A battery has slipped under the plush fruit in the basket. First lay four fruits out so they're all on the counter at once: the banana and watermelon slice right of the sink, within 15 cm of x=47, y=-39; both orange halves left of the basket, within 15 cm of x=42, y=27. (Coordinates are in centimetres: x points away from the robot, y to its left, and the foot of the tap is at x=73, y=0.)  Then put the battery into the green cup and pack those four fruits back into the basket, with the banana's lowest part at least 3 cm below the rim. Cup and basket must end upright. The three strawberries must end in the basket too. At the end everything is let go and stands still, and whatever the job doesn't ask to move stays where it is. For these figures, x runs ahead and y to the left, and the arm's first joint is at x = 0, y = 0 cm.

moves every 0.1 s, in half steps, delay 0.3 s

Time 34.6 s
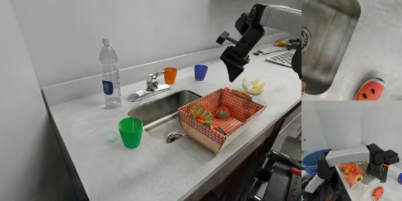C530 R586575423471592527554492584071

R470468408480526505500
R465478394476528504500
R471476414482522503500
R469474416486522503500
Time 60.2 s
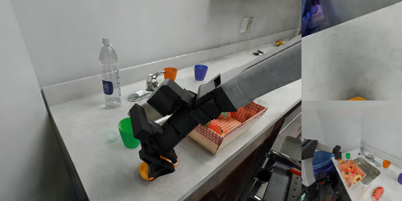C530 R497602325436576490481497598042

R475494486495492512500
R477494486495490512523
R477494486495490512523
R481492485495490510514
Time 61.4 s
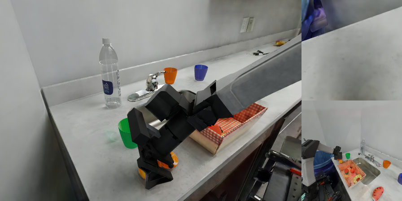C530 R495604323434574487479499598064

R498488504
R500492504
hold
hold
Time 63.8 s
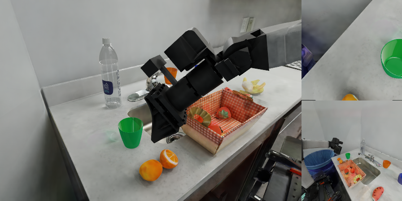C530 R501574330431571509530517594025

R532464530476558492500
R534468530476558492500
R536472528476558494500
R538474529476558494500
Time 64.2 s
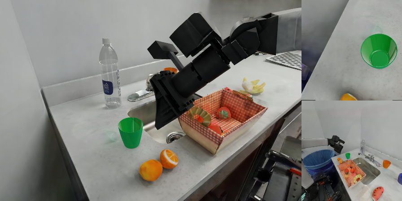C530 R504568335435574519552526581025

R538476531476558494500
R538478531476558494500
R538480533476558494500
R540486533476558494500
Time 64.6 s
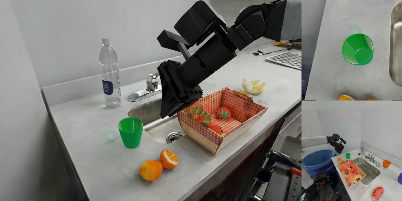C530 R508564340442577527572532562025

R540490533476558494500
R540496533476558494500
R540502533476558494500
R538506533476558494500
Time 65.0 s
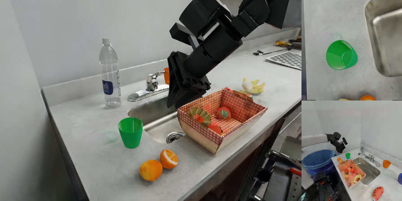C530 R513561345451580534585536538025

R538508535476558494500
R538510535476558492500
R536514536474556492500
R536522536474556492500
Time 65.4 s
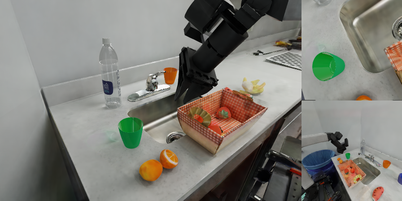C530 R518560349459583537591538515025

R538528537475556490500
R540528535475556490500
R538526535474556492500
R538524537474556492500
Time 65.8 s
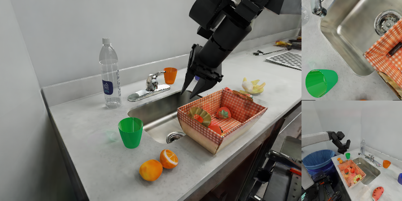C530 R523559355469587539591539487025

R538526537474558492500
R536528536474556492500
R536530532476554492500
R532528528478548493500
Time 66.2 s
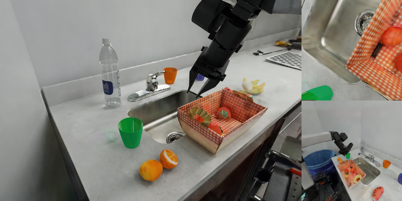C530 R529561360480591536585535461025

R527524524480542493500
R517520517486528493500
R513518515488524495500
R513520513488522495500
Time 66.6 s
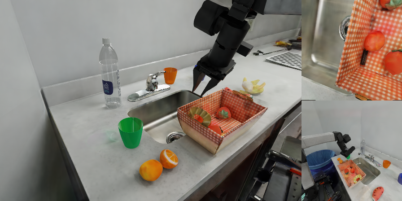C530 R535564366490595530571528436025

R515520515488524495500
R515522517486524493500
R513520517486524495500
R509518515488520495500
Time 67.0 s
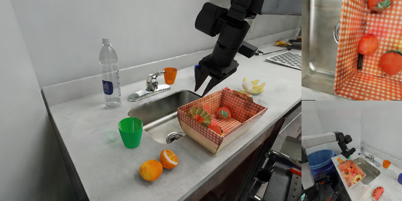C530 R537565368493596528564525428025

R507516508490516495500
R502514504490510495500
R500512504492508495500
R500512504492506495500
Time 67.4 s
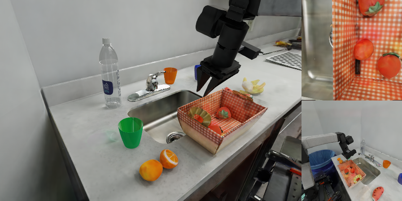C530 R539566370496597525558523421025

R500514504494506496500
R500512502494504498500
R502508500
hold
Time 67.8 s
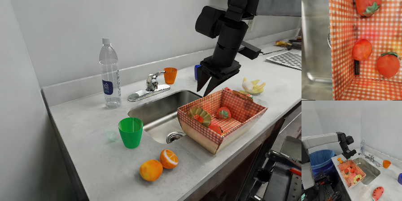C530 R540566370497597524556521420025

hold
hold
hold
hold
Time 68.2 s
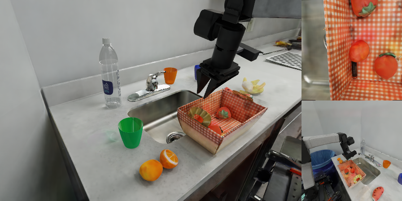C530 R540568370499598522555518418025

hold
R497528512500496500500
R495556522500492498500
R492584530500490498500
R494578524500490496500
R491580521502490498500
R489576521504490502500
R489580521504490502500
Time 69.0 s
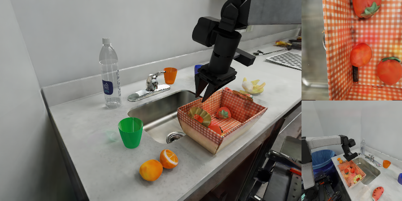C530 R540575372500598520556517419025

R491588517504492502500
R491584513504492502500
R491572509506494502500
R491554511506494504500
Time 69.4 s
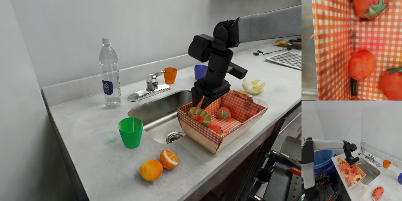C530 R539586374501598519558515420025

R493544510506496504500
R496538506506496502500
R500538500
R500530500
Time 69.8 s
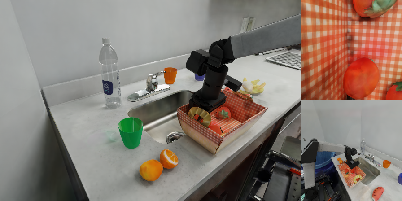C530 R539596375500598519559515421025

R502528500
R500528498
R502532498
R502534496
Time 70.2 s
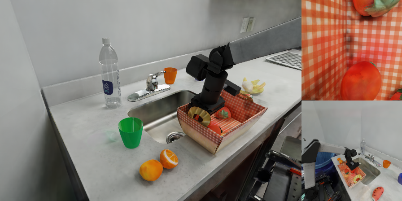C530 R539600375499598520559517421025

R504532496
R502526498502498500493
R502520498502498500493
R504520494500496498488
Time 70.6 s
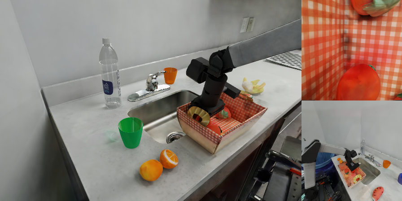C530 R539602375499598521559517421025

R509520489496498496491
R509520489496498496492
R513522485494496494494
R513522485494498494495
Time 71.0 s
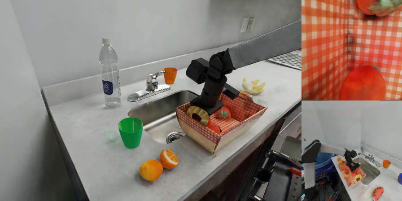C530 R538603376497597523559520422013

R513520485494498494495
R513520485494498494491
R513518485494498494491
R513516485494498494492
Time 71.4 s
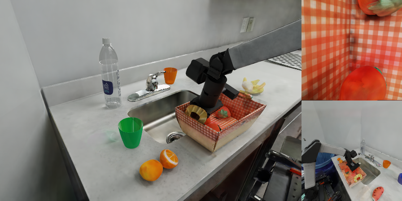C530 R538603377496597524559521422009

R515516485494498494492
R515514485493498492492
R515514485493498492492
R513512485494498494492
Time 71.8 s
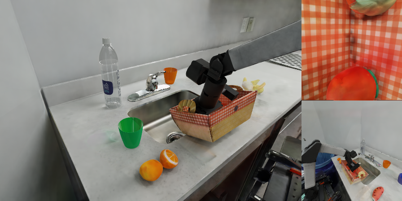C530 R537603377496597524559522422009

R513512487494498494492
R513512487494498494492
R513512487494498494492
R513512487494498494492
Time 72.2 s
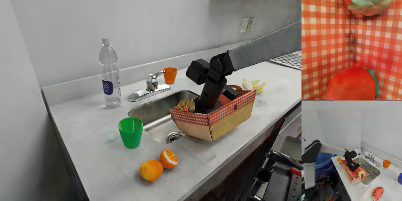C530 R537604377495597524559522422009

R513512487494498494492
R513512487494498494492
R513512487494498494492
R513512487494498494492
R513512487494498494492
R511512487494498494492
R511486485496500496492
R513460485
R513436485498500498492
R513414485500500500492
R509374489506488500500
R491326511520476507500
R476334529527478514500
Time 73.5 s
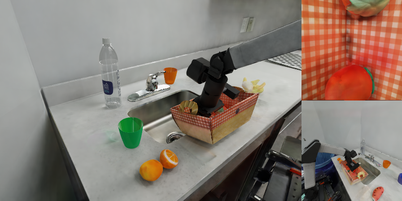C530 R538602376497597523559520422000

R478326529531472514500
R489332515528466506500
R486322507528458502500
R485354509526468506500
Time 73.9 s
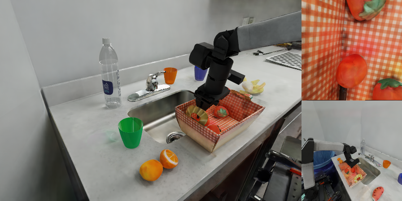C530 R541588372500598520567515428000

R484360499526466504500
R473382480522462499500
R452372471528456500500
R428396463528456504500
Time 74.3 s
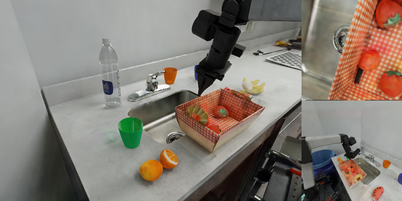C530 R539569374495596527579520442000

R425428457524462502500
R428452459522468501500
R426462465522472503500
R422462467524474508500
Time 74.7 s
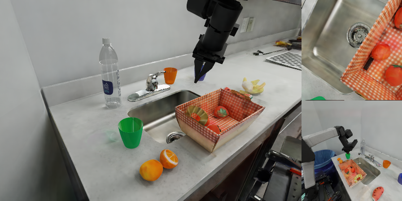C530 R531555368490594534590522463000

R416458469523476510500
R433456484521484513500
R433466486519484511500
R435480482519480509500
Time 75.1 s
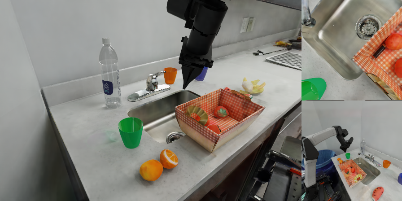C530 R521556359490593535597517482000

R423486479519476509500
R417502475519472509500
R413512478519472511500
R419514489519474513500
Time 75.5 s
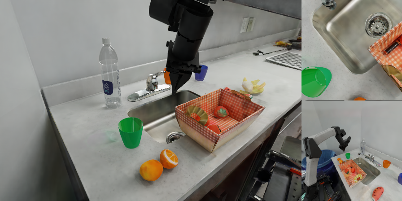C530 R514558353490592537599514494000

R434504502517482515500
R439502506517484515500
R443496508515486517500
R445496507515486517500
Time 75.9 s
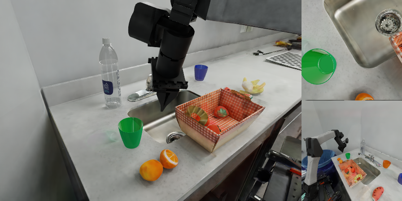C530 R506567346489592537599507510000

R446494505513488519500
R448492505513490519500
R449484507513492519500
R449480507513494521500
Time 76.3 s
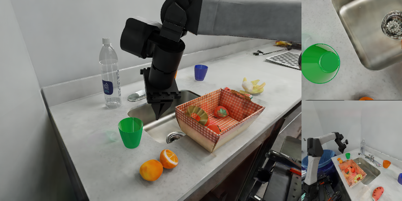C530 R503572345489592538598504518000

R451480507511496521500
R453482507511496519500
R453480507511496519500
R455476507509496519500
